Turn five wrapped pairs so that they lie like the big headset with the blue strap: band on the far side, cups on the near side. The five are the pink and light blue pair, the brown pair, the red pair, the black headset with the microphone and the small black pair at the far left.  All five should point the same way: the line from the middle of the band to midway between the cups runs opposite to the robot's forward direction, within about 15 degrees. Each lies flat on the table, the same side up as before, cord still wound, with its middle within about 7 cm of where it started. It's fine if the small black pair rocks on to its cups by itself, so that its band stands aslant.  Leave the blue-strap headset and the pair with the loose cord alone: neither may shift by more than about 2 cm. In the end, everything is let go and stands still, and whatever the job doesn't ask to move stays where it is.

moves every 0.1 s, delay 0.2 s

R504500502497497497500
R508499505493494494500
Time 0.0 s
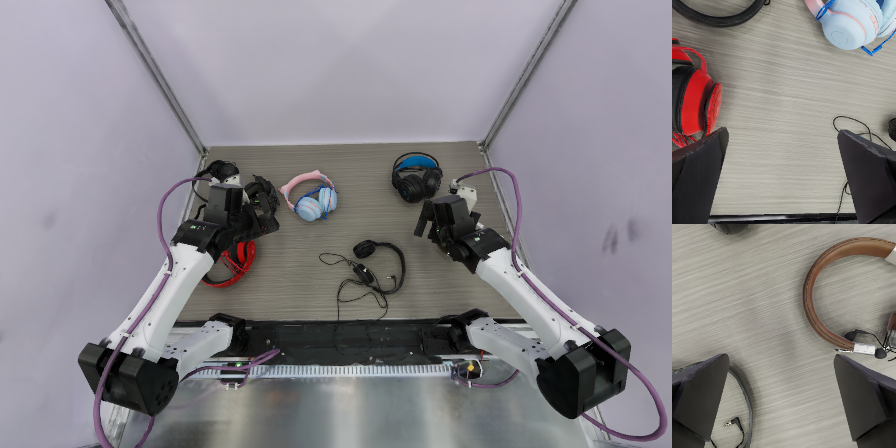C560 R571678345518567572595505471088 L448670343508574567594473519089

R525501514480482485485
R539499523470470478485
R550499531464456478476
R552505530460444481485
R551513525462436490480
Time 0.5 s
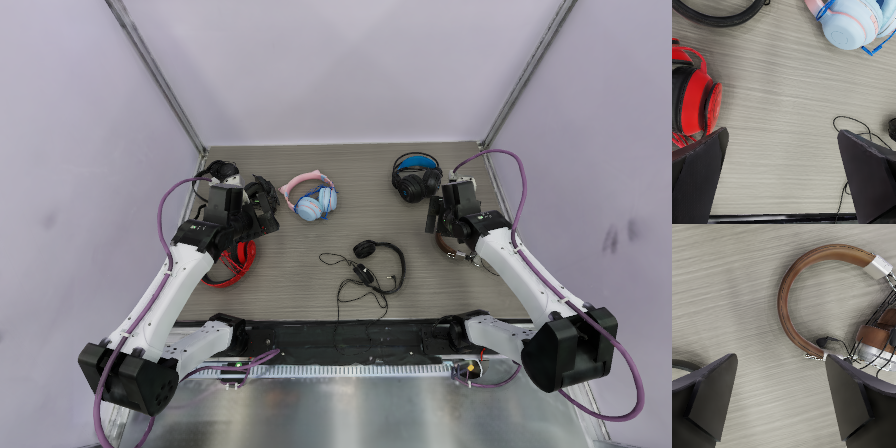C560 R581681350520578559598488483072 L448670343508574567594473519089

R549518524465432498489
R546522522473433507493
R542524521480435514500
R526518514489449516500
R512510507495461515500
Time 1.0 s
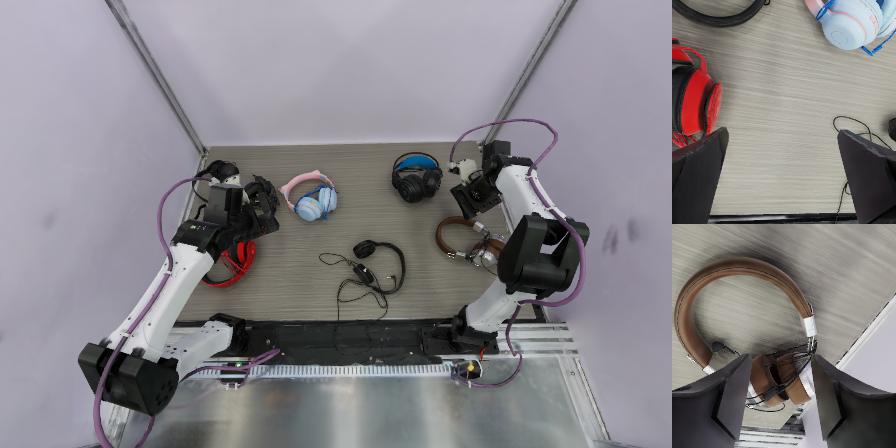C560 R605689363500597526585487550051 L448670343508574567594473519089

R496500499499475511500
R489493498500484508500
R490493499500491506500
R491493500500495504500
R493493501500497504500
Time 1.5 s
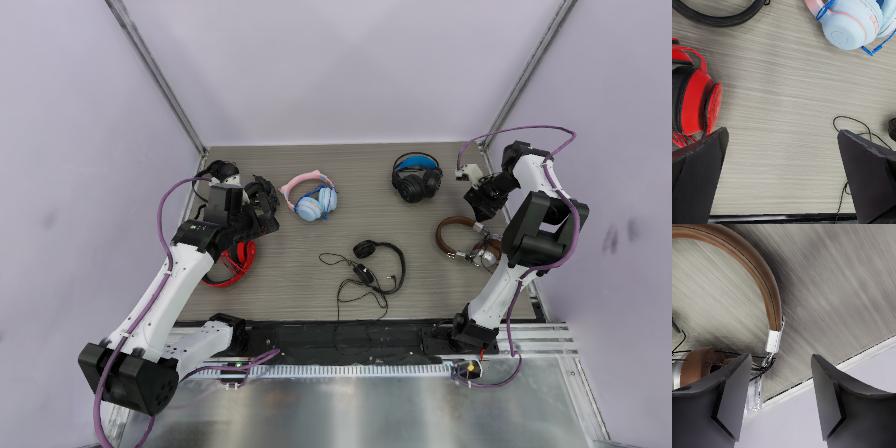C560 R613694366482597515562499578051 L448670343508574567594473519089

R493494500500498504500
R495495500500498503500
R496499499
R497500499
hold
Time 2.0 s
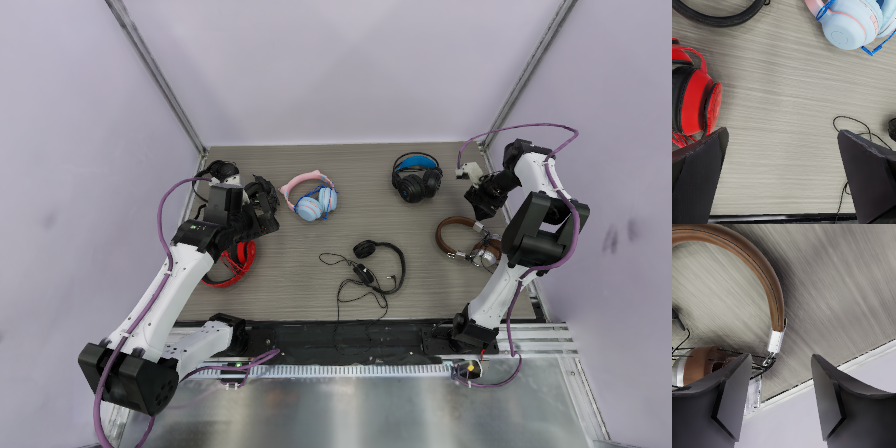C560 R612692366479596515559500580051 L448670343508574567594473519089

hold
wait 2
R498511500500499500500
R496521499500498500500
R494534499500497500500
R492545498500496500500
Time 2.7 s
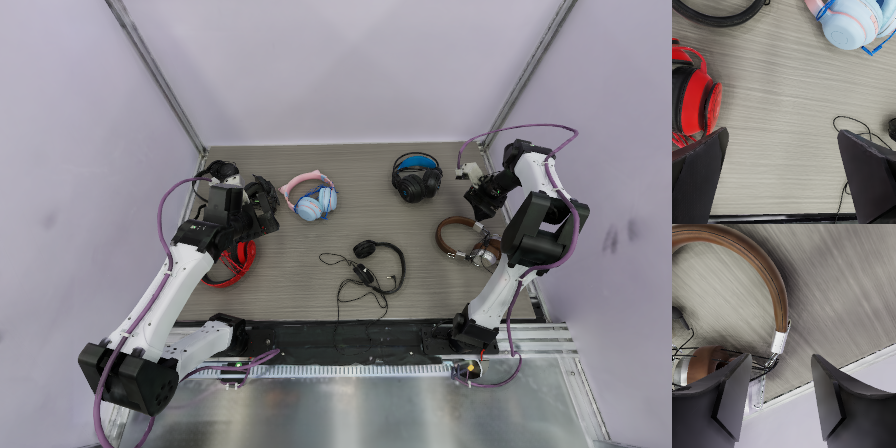C560 R611693366477596515559502581051 L448670343508574567594473519089

R494545502501497500500
R496541505
R499530507503499499500
R499521505503499499500
R499513503
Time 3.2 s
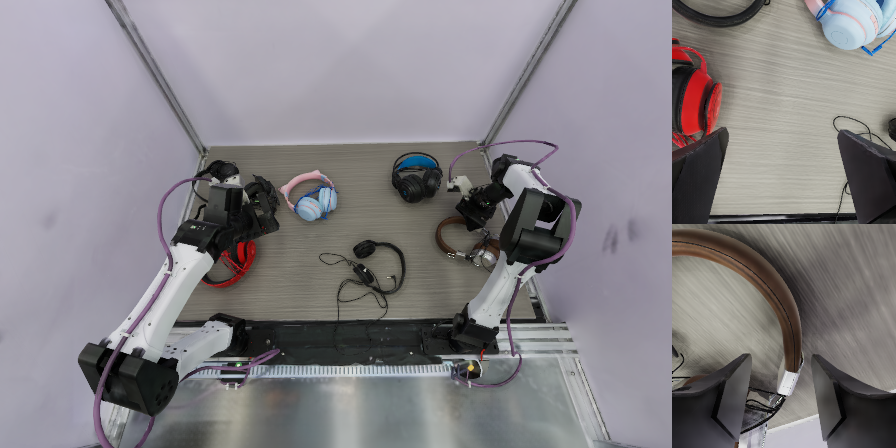C560 R609706365476596512557504582051 L448670343508574567594473519089

R498509501
R498508499
R497508497
R497508496
R497508496
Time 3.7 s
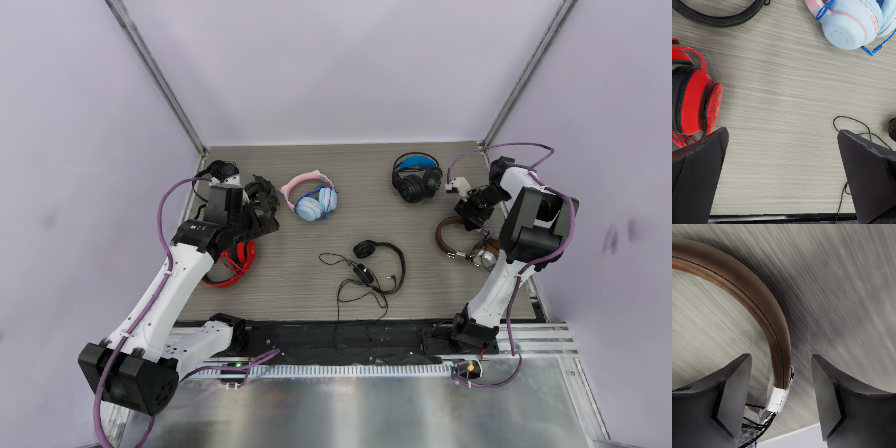C560 R609709367477596514557501582051 L448670343508574567594473519089

R497506496
R498503498
hold
hold
hold
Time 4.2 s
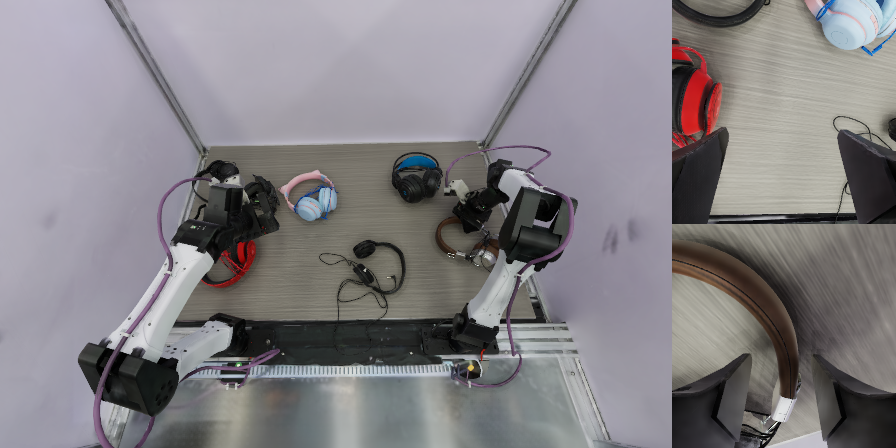C560 R608711366477596513556502583051 L448670343508574567594473519089

hold
hold
R500499500500500500460
R501499500500500500460
R500499500500500500462
R500499499499501500483
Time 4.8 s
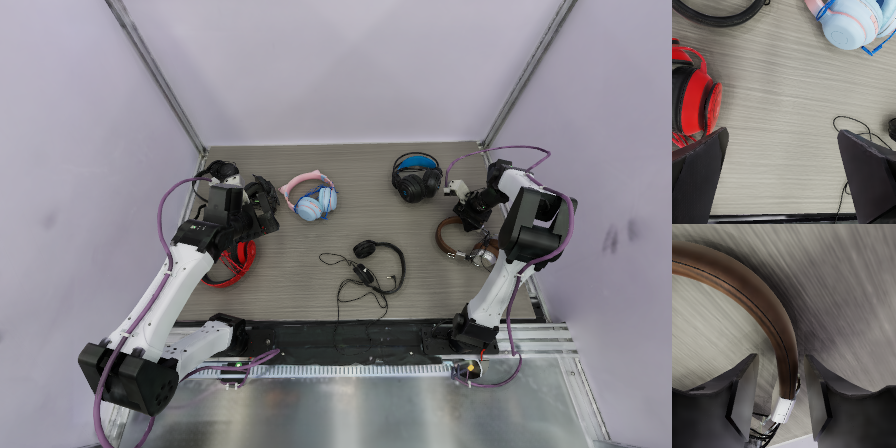C560 R608711366477596514556501583028 L448670343508574567594473519089

R500499499499501500484
R500499499499501500484
R500496499
R500493499
R500487499
R500481499
R508478499500511500490
R516477500501521499490
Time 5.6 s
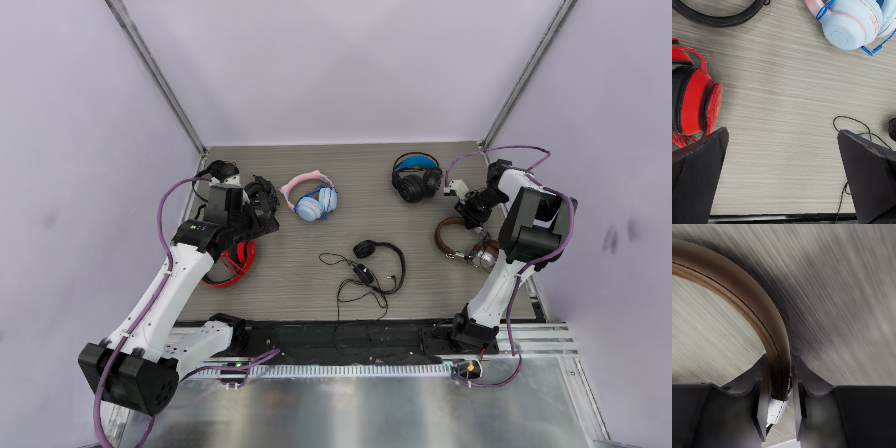C560 R608711366477596513555502583017 L448670343508574567594473519089

R529481494501540499490
R541482489502556498490
R548485482503567496490
R547489475502572495490
R534491480502557495490
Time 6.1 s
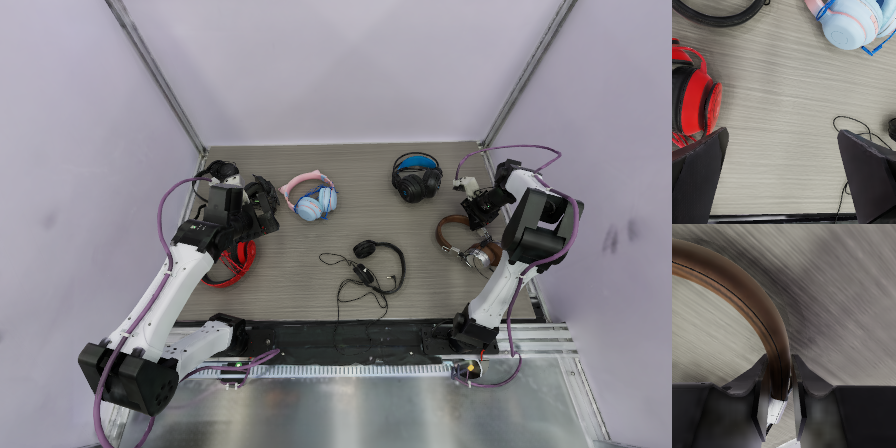C560 R614709363480596517579506560017 L448670343508574567594473519089

R525491489503543495490
R517490499504526495490
R513489503505516495490
R512487504505510495490
R512487503504507495490
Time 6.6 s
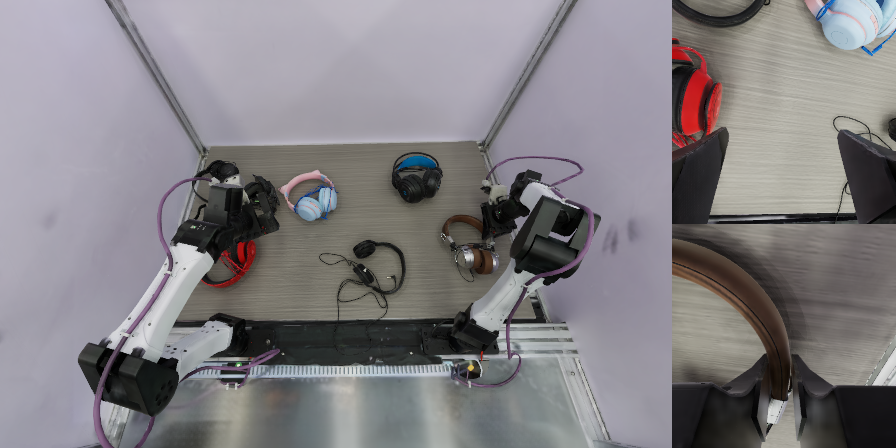C560 R621710355493597521599505510017 L448670343508574567594473519089

R511486502504505496490
R511486502504504496490
R510487502504503496490
R507491502503502497490
R503497501
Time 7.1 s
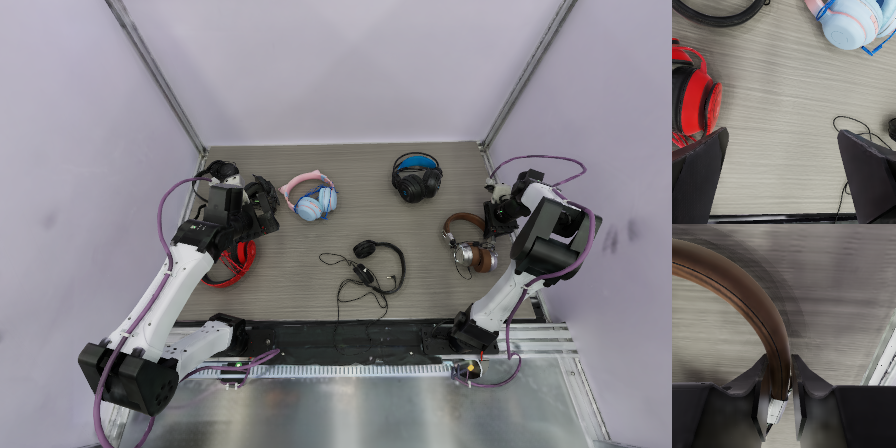C560 R623709356496597524600503504017 L448670343508574567594473519089

hold
R500503500
R499503500
R499503500
R499503500
R499503499
R499503499
R499503499
R499503499
R499502500
R500502500
R500504500499498500490
R499506500499497500490
R500509500499495500490
R499512500499494500490
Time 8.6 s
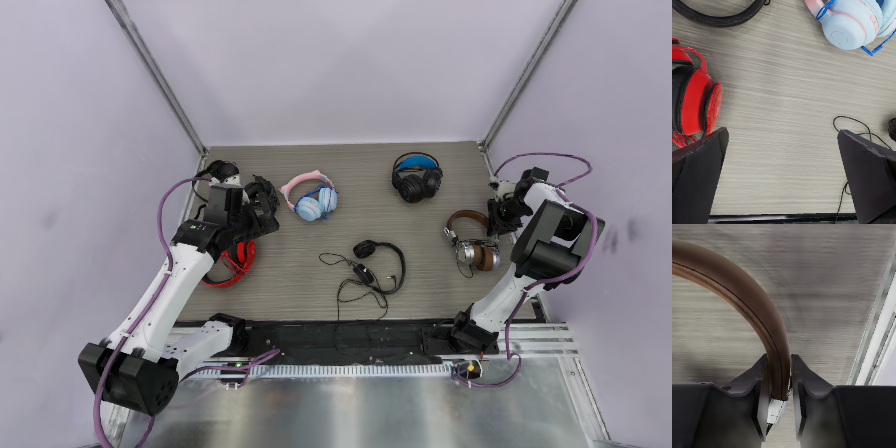C560 R624707356499596526600501503017 L448670343508574567594473519089

R499512500500494500490
R499511500500496501490
R499507501500497501534
R500504502501498501534
R499502502501498501530
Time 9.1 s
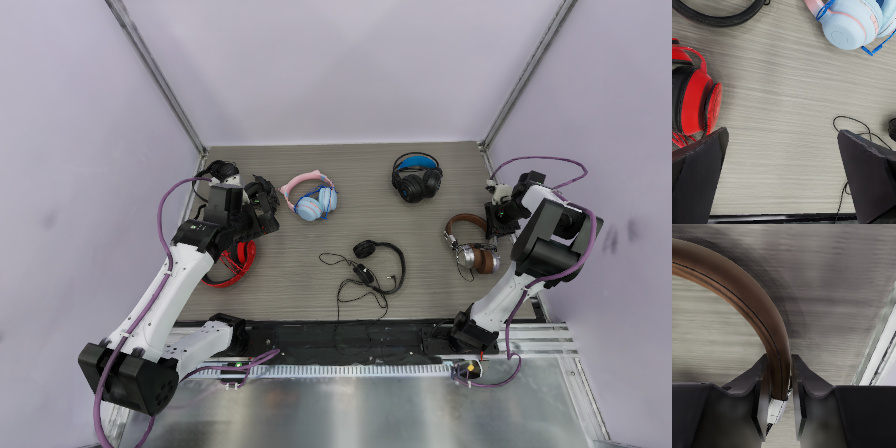C560 R624710355498597525600500507018 L448670343508574567594473519089

R499502502
R500502502
R500502502
R500502502
R500502502
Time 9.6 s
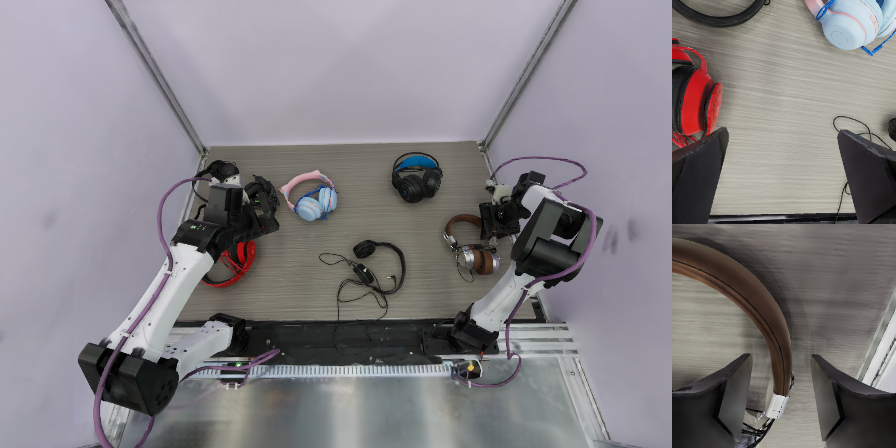C560 R624710356497597525600501507050 L448670343508574567594473519089

R500502501
hold
hold
hold
hold
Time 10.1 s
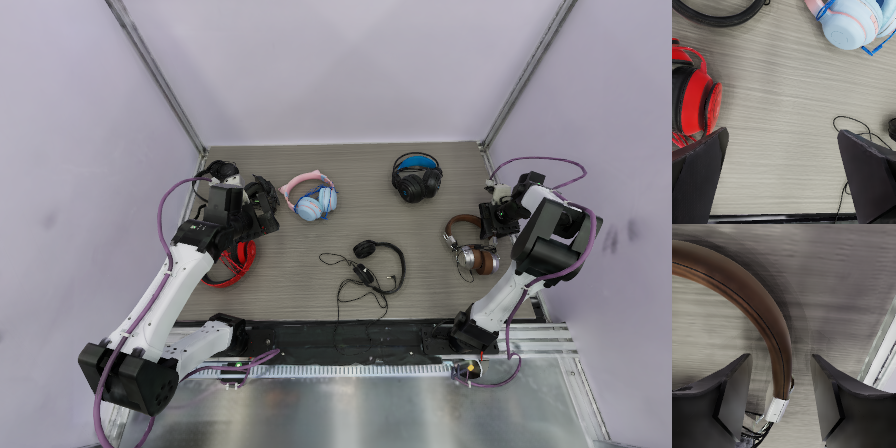C560 R624711356497597526600501508050 L448670343508574567594473519089

R500495499 L494504495498494499495
R500489499 L487507490496488498495
R500478498 L467519474490468495480
R501467497 L447530460484450493484
R502458498 L432538447481435492472
R503452500 L428542441481427492483
R501445499 L429543438482425493486
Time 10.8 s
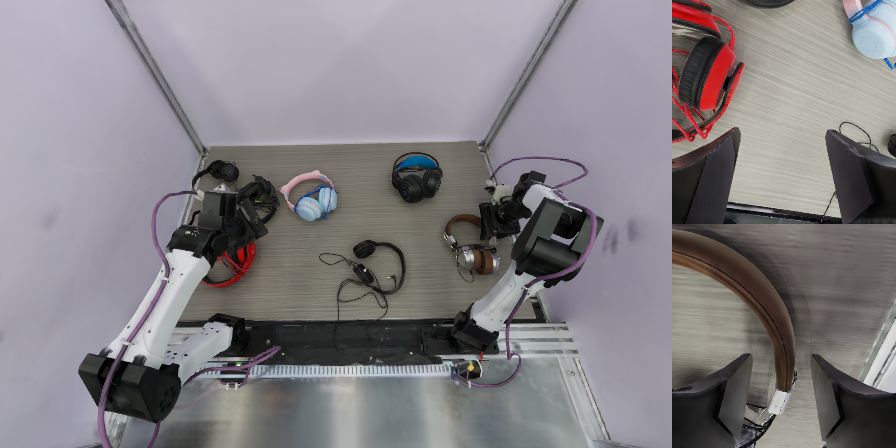C560 R624709355495597523600503508050 L439674337495579561584470546067

R500442499 L430543437483425495500
R499448498 L446533449487441498500
R498456496 L462524460490456500500
R496470493 L481513475494476501500
R496480493 L490509484495487502500
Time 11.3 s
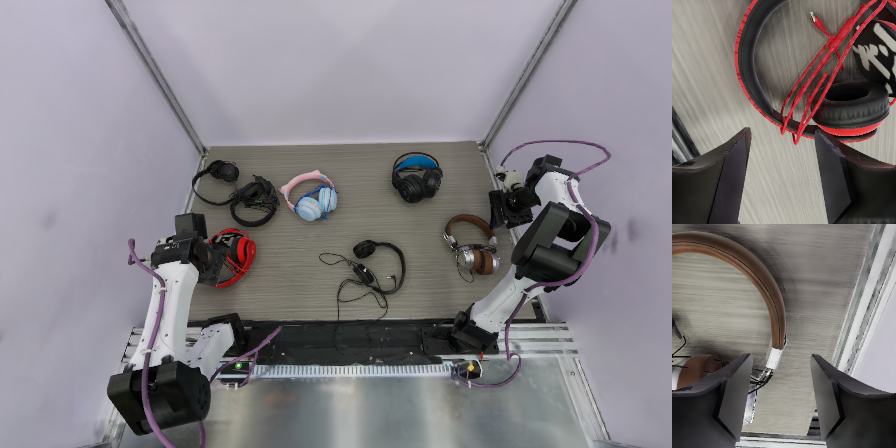C560 R626695357496597526600502508050 L414688318464590525515479597051

R498483496 L493507487495492502500
R499483498 L495506489495495502500
R500483499 L496506489495496502500
R500483500503500498500 L496506488495497502500
R500483500503500498500 L497505490495497502500
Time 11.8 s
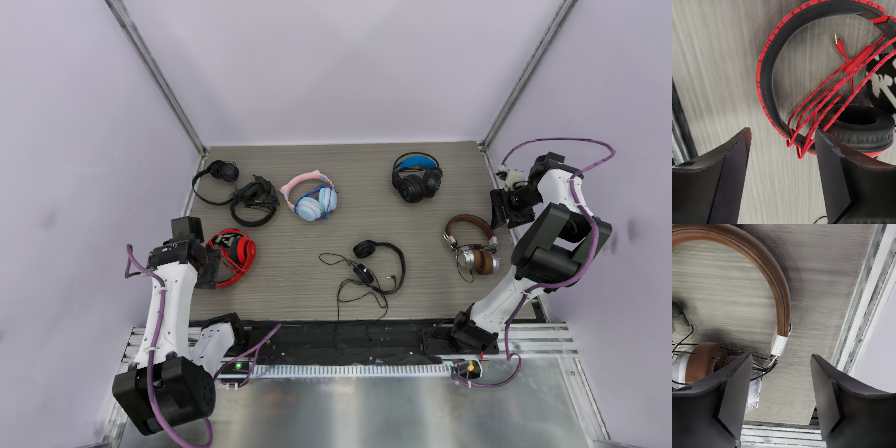C560 R625693355495597523600503508050 L412689316462590519502480598051

R500484501503500498500 L497503493497498501500
R501488502 L498501496
R501494502
hold
R499502499
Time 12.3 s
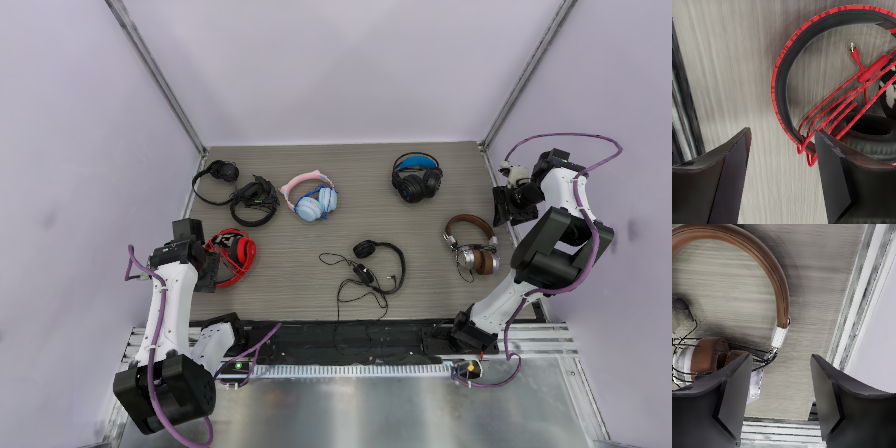C560 R625688355497596526600501508050 L411691313460590514499484599051

R500503500
R500502500
R500502500
R500502500
R500502500
R500502500
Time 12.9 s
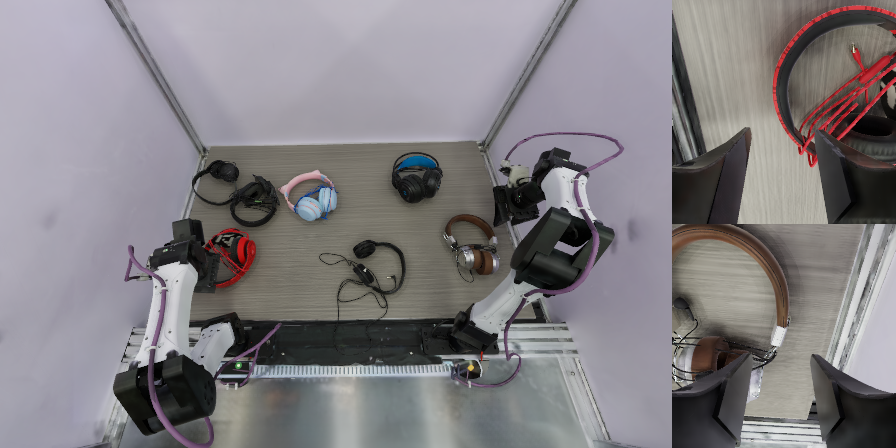C560 R625688355497596526600501508050 L411691313460590514499484599051

R500502500
R500502500
R500502500 L496510503
R500502500 L492520504
R500502500 L489532508500500500500
R500502500 L489537513
R500502500 L491535518503502500500
R500502500 L492530520505502501500
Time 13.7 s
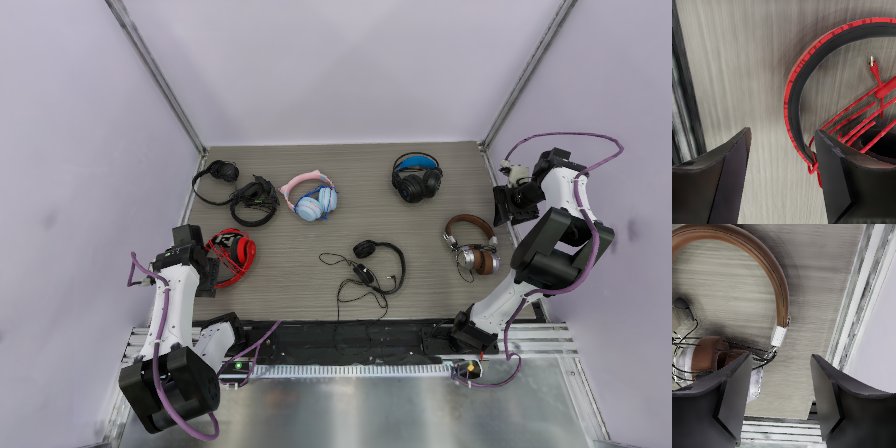C560 R625688355497596526600501508050 L409698311459591510496487599051

R500502500 L494519521507503501500
L495511520507503501500
L496504516506502501500
L498502513504502500500
L500501509503502500500
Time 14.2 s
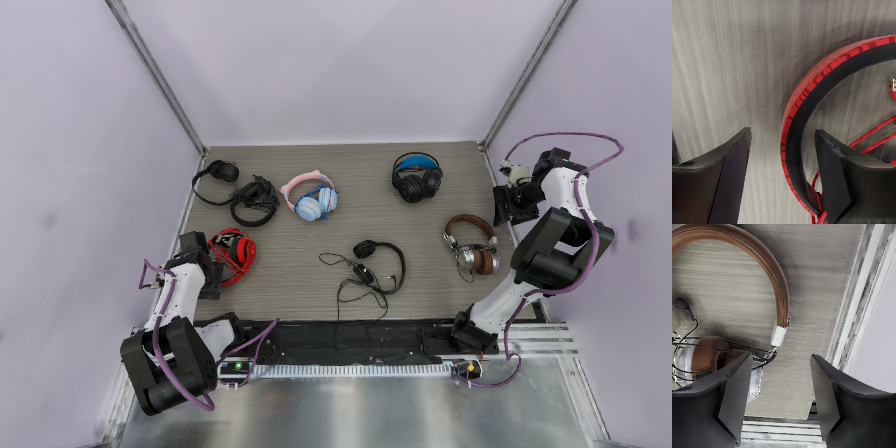C560 R625688355497596526600501508050 L407708314459591510497487599051

L500501507
L501500506
L501500505
L501500504
L501500503
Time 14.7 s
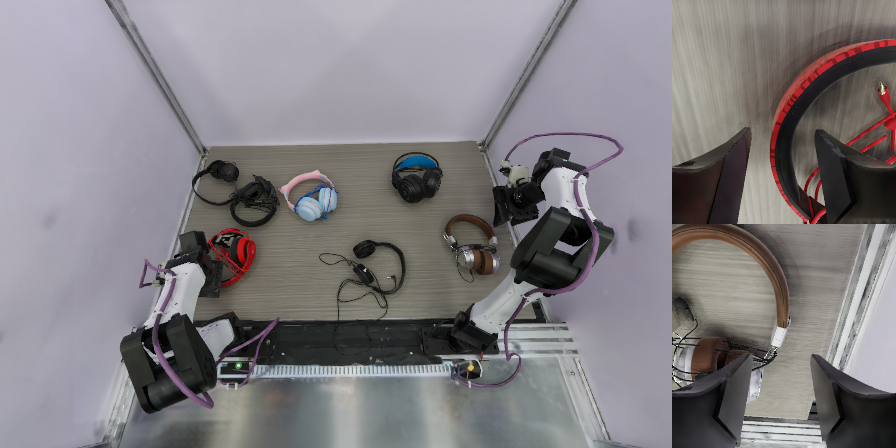C560 R625688355497597526600501508050 L406709315458590512497485599051

L501500502
hold
hold
hold
L500500500500500500460
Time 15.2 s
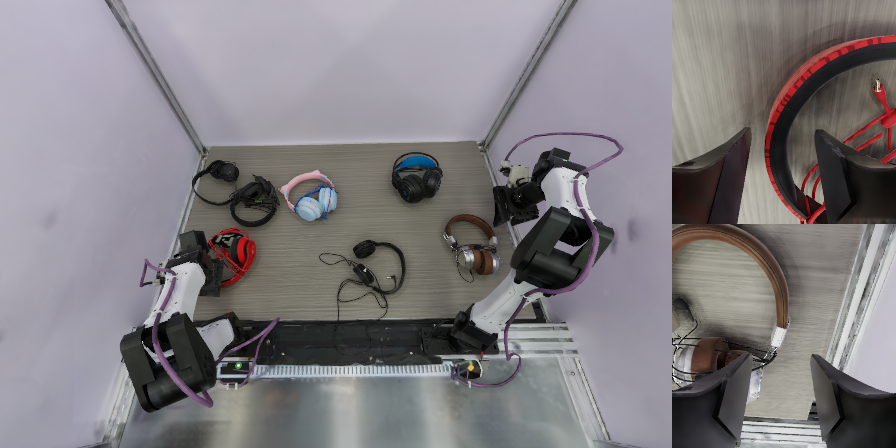C560 R625688355497597526600501508050 L406709316459590514498484599051

L500500500500500500460
L500500500500500500462
L500499501500499500484
L500499501501499500484
L499499501501499500484
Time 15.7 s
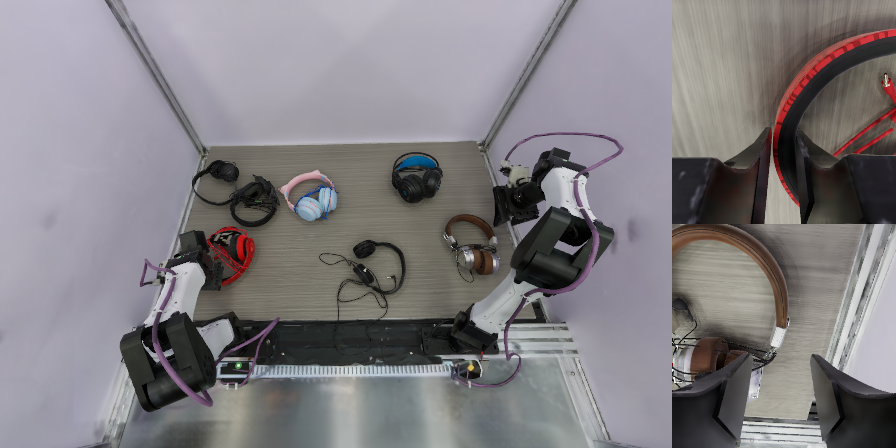C560 R625688355497597526600501508050 L406709316460590513499485599017

L499496500
L500492501
L498486501501503500490
L495480502501506500490
L487478505501519500490
L479478511503530500490
L473483519503547500490
L469486528504561501490
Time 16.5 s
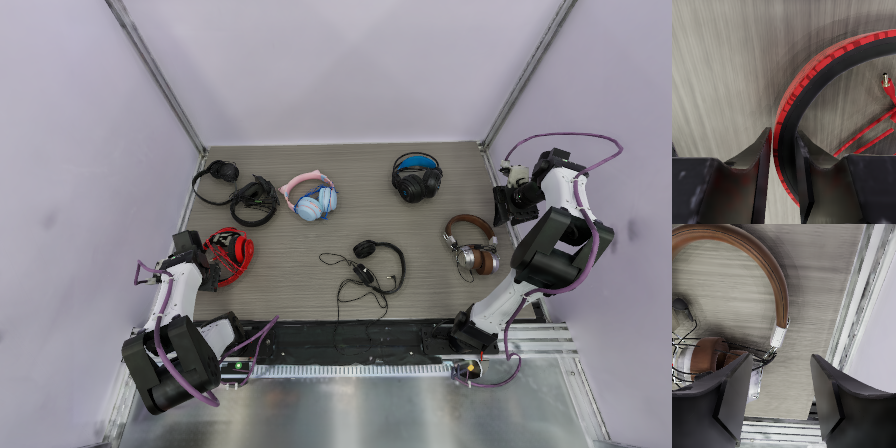C560 R625688355497597526600501508050 L405707314462591514504487599017

L470487542506573501490
L471487550508579502490
L478486557511582502490
L484486558512582502490
L496487557511581501490
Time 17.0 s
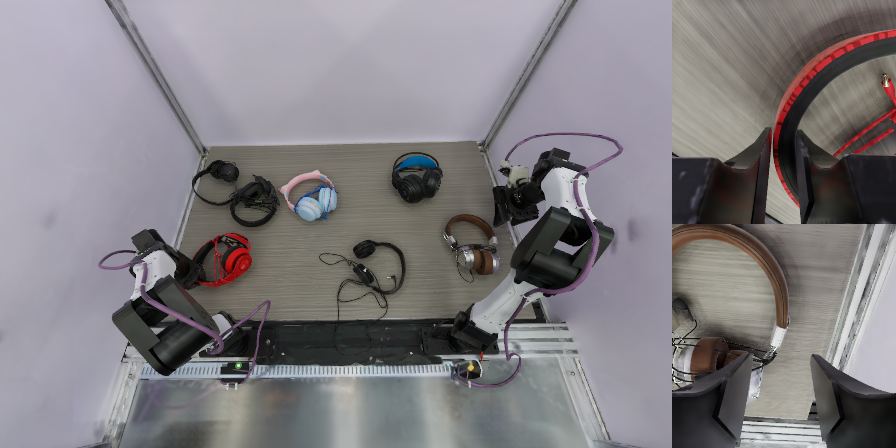C560 R625688355497597526600501508050 L394706320484594529562487577017

L506488552509580499490
L520490546507579497490
L532492541505579495490
L541494531503574494490
L545494523501570493490
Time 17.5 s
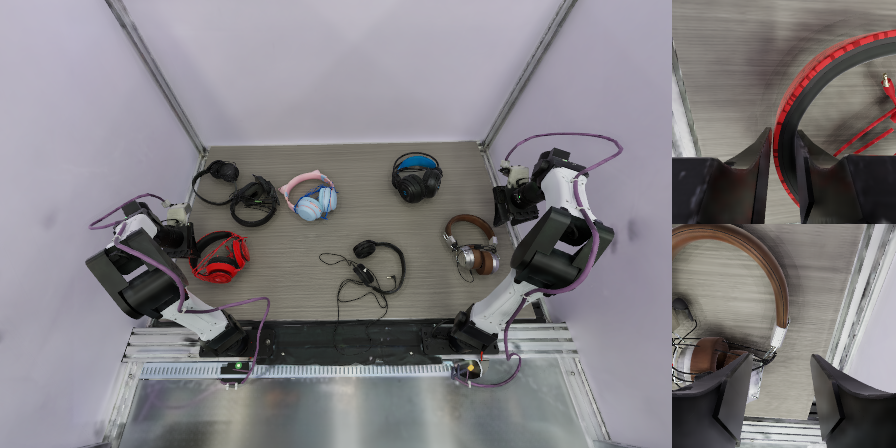C560 R625688355497597526600501508050 L388704341515592536599486495017

L542496512500556493490
L536497504500545493490
L527498496499529493490
L520497494499518493490
L515496495499509493490
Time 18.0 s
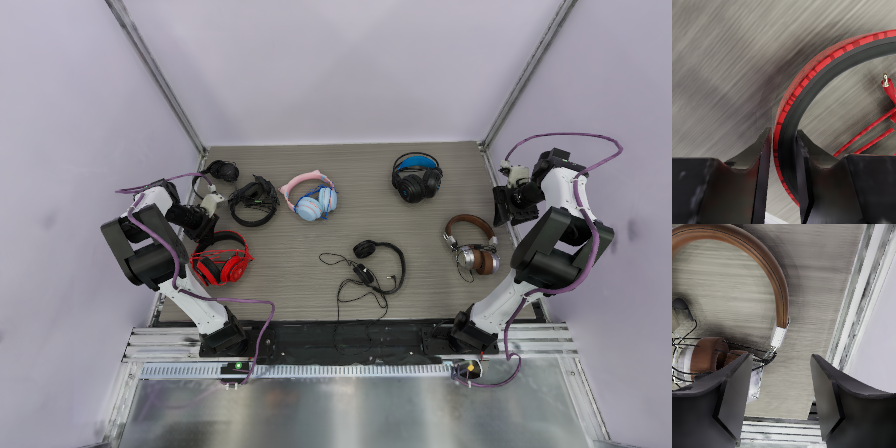C560 R625688355497597526600501508050 L398706352535592517570486430017

L513494496499505493490
L513493496498503493490
L513493496498502493490
L513494496498502494490
L512494496498501494490
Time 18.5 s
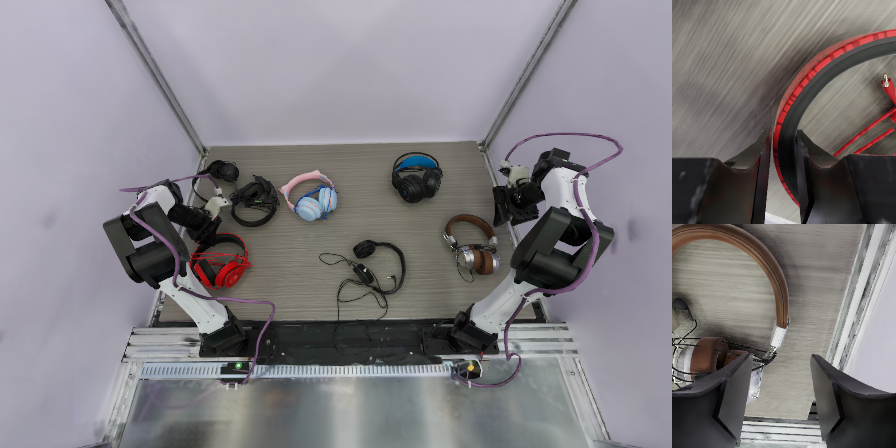C560 R625688355497597526600501508050 L399706352537592514563486423017

L510496496498501496490
L506497497499500497490
L503499499
hold
hold
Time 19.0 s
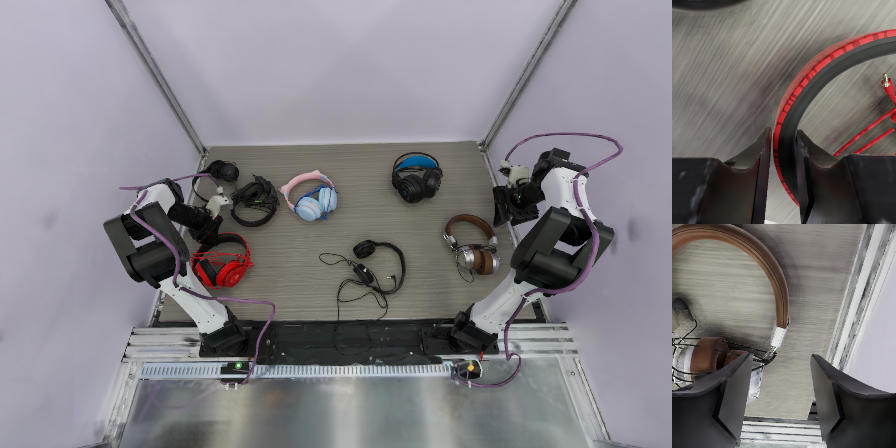C560 R625688355497597526600501508050 L402705351542590512561482423017

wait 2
L499502500
L499504500500501501490
L499508500
L499511500
L499513500
L499514499
L499512499499501501534
L499510499500501501534
L499508499500501501531
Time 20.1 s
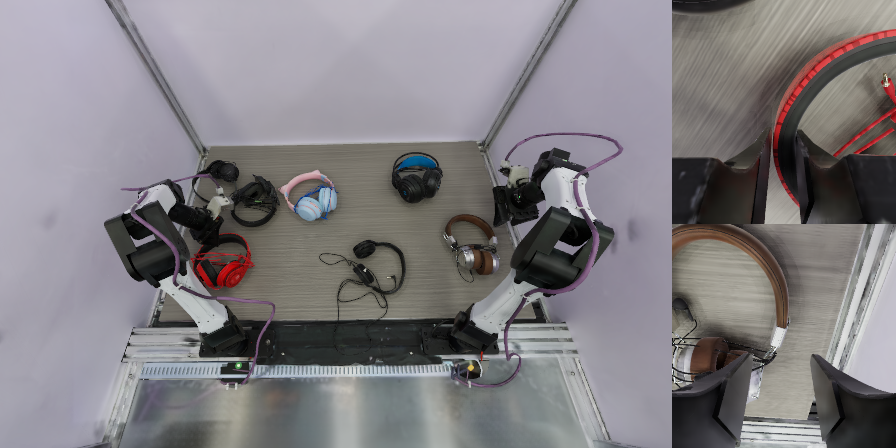C560 R625688355497597526600501508050 L402706351543590512560482422018

L499508499
L499508499
L499508499
L499507500
L498506501
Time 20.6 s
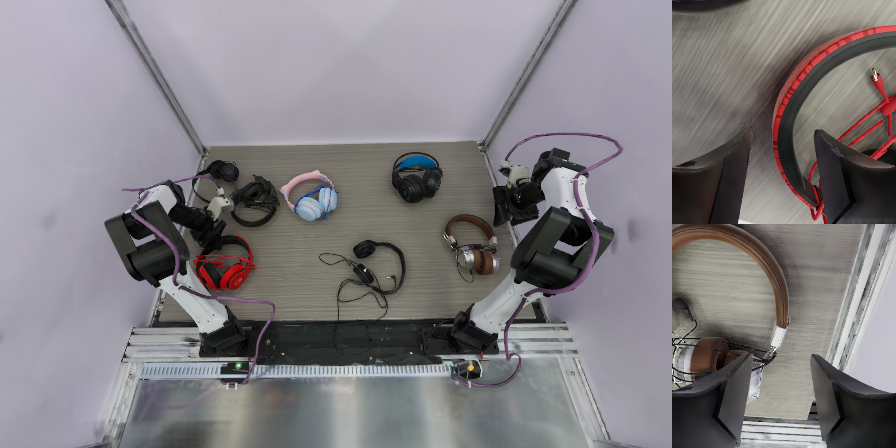C560 R625688355497597526600501508050 L403707351543590511560481423050

L498504502
L498502501
hold
hold
hold
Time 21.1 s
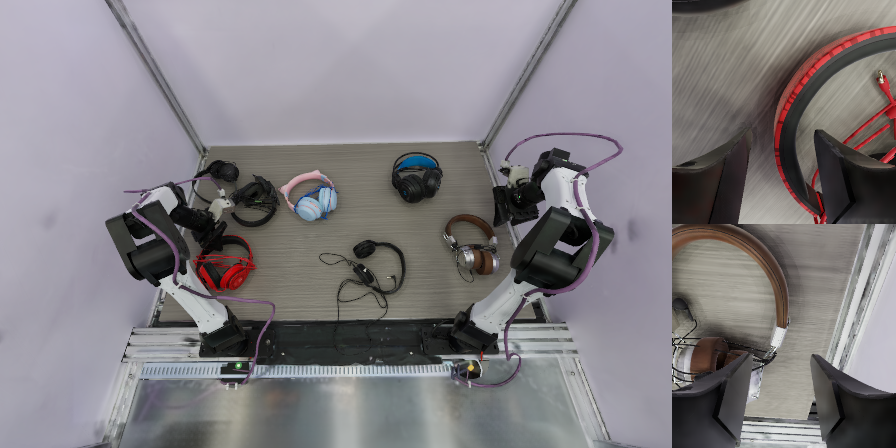C560 R625688355497597526600501508050 L403709351543590512560482422050

hold
L498494499
L497488500
L495478500
L493467502
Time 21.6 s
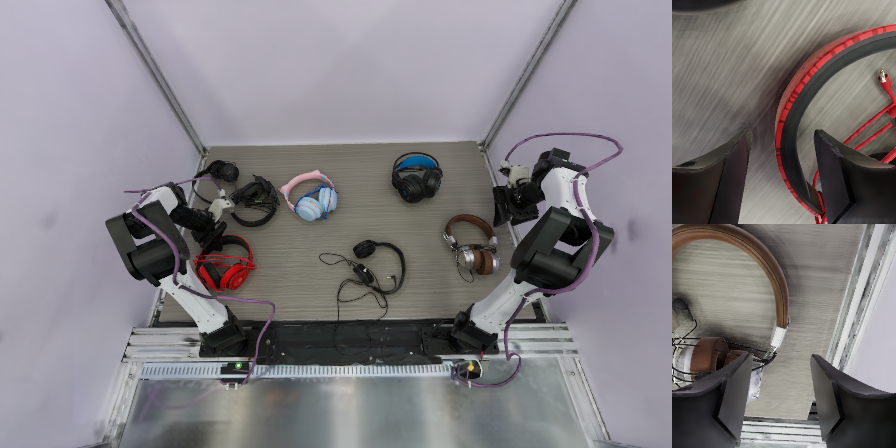C560 R625688355497597526600501508050 L402709351542590512560482422050

L507460510501501505500
L523458514501503510500
L548462522504503516500
L565463530508502521500
L569466537515498522500
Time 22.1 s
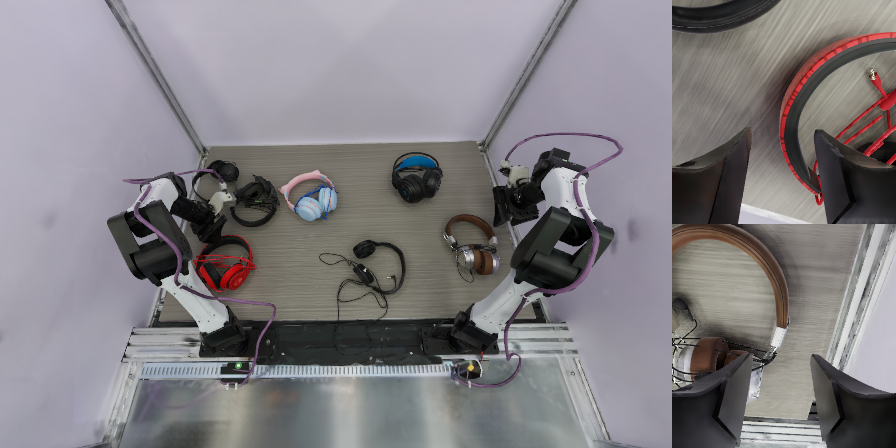C560 R625688355497597526600501508050 L406702354538592509556484419050

L567473539519494521500
L547480534519489515500
L531483531518487510500
L510484522514487505500
L497484517512488503500
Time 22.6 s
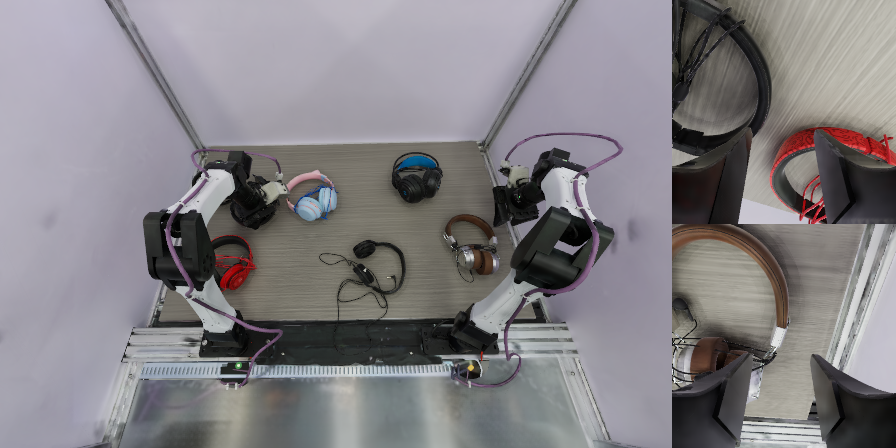C560 R625688355497597526600501508050 L436695364518597517546507412050

L495484512509491501500
L495485509508493500500
L495484508507494499500
L496484508507495499500
L498486507506496499500
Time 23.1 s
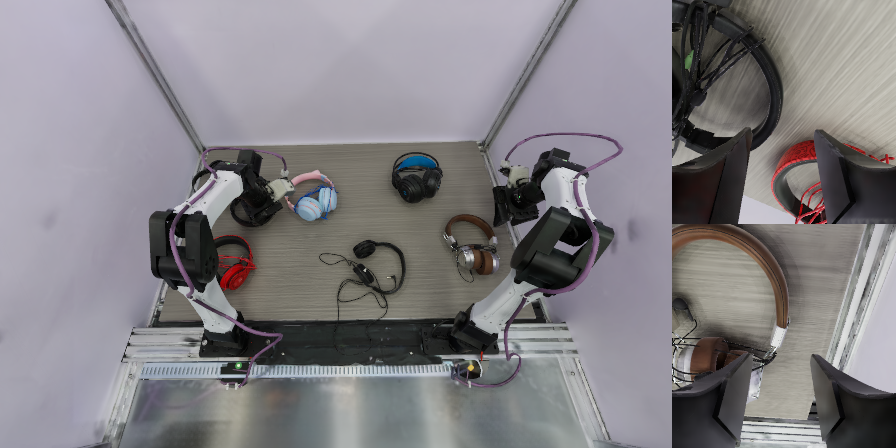C560 R625688355497597526600501508050 L437694367512596523552514416050

L498490505504497499500
L498496503
L498500502
L499500502
hold
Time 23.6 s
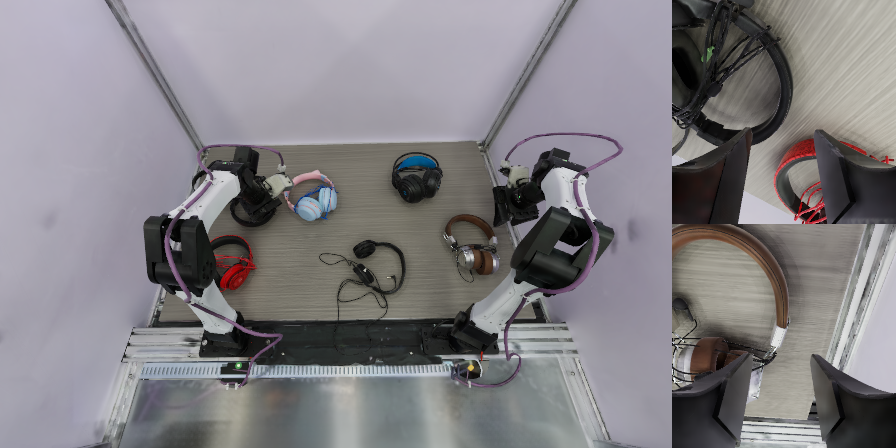C560 R625688355497597526600501508050 L437691369512595529555518419050

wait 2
L502511502
L504521503
L504536504
L504549503
L503552504
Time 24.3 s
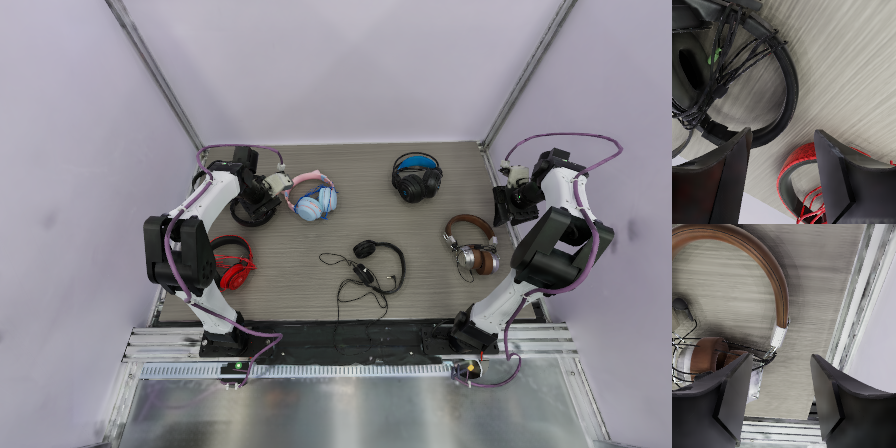C560 R625688355497597526600501508050 L437691370512594532556520419050

L502548506
L502535505
L502526504
L502519501
L502516498
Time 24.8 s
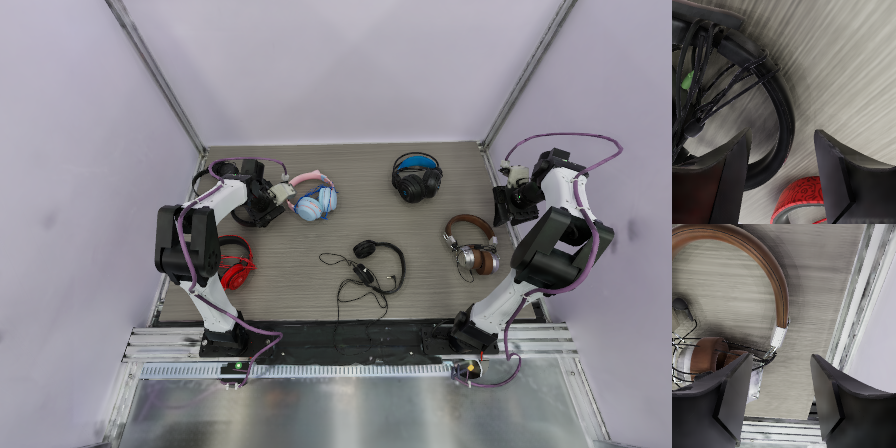C560 R625688355497597526600501508050 L437705372512594531556519419050

L502516494497501501500
L502516492496501501500
L501516491496501501500
L500515492496501501500
L500513493496501501500
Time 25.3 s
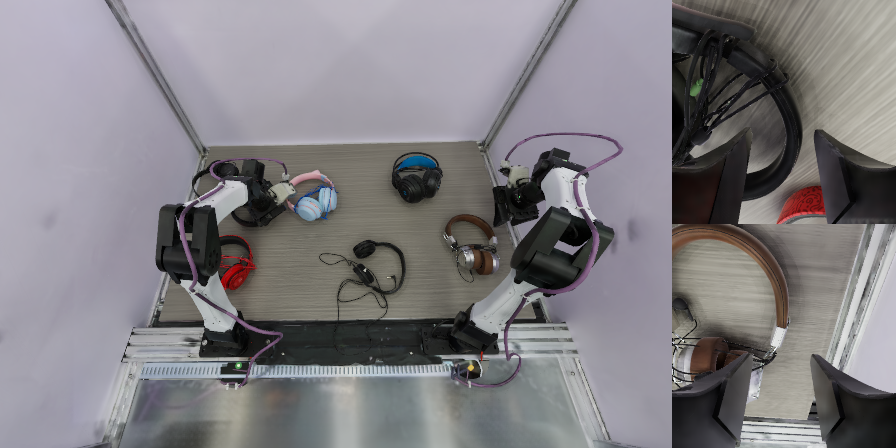C560 R625688355497597526600501508050 L437706374512594533556521420050

L500508495
L500503498
hold
hold
hold
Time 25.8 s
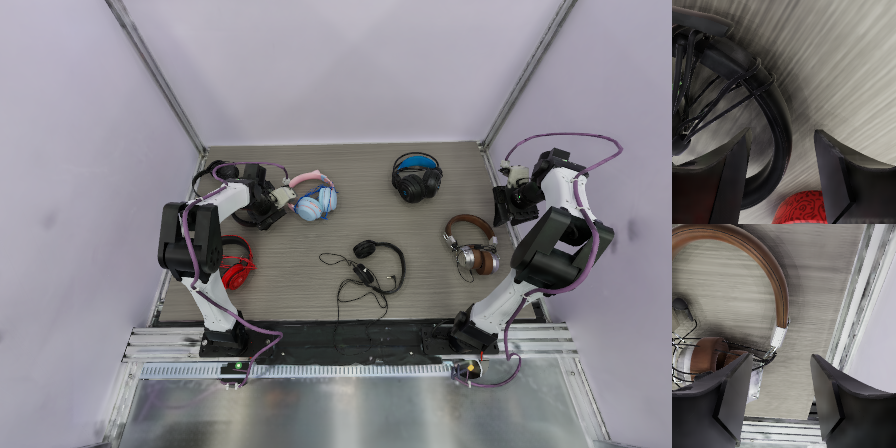C560 R625688355497597526600501508050 L437710372512595529556518419050

L501499500500500500460
L501499500500500500460
L501499500500500500462
L501499500500500500486
L501499500500500500486
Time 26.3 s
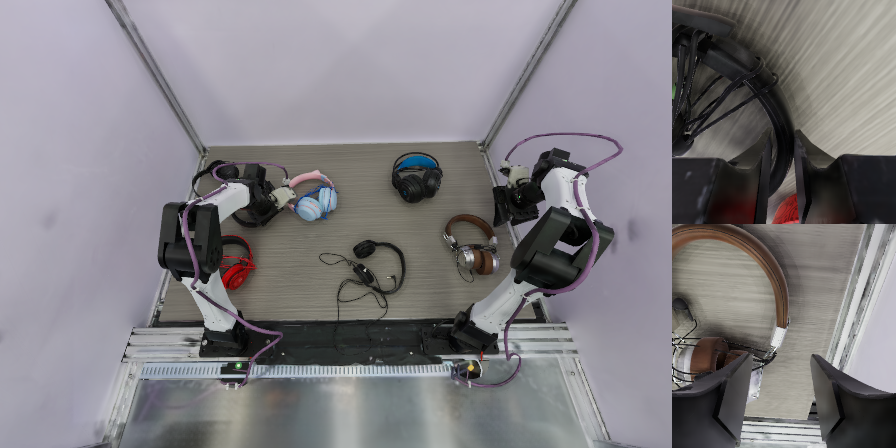C560 R625688355497597526600501508050 L437710372512595530556518419015

L501499500500500500486
L501493500
L501487500
L501474500
L501461501
L509447500502495500490
L518436499505490499490
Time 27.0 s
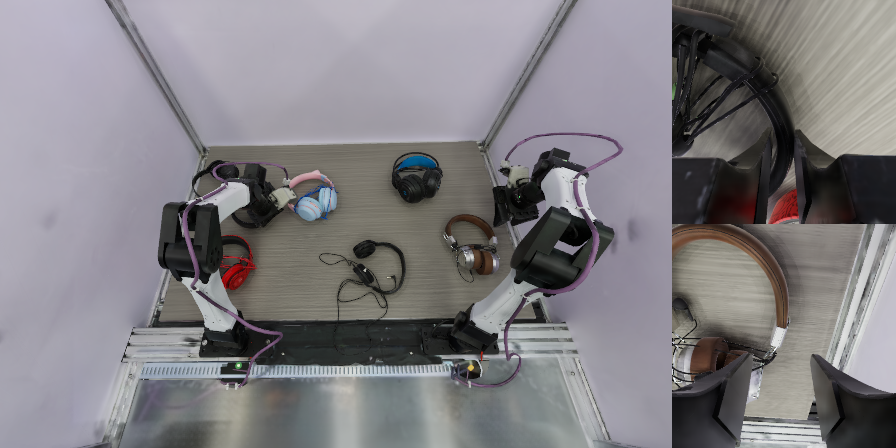C560 R625688355497597526600501508050 L437709370511596526556516418015

L542434487506475500490
L560436475506460500490
L569450469505448500490
L568464466504439500490
L556476469503433501490
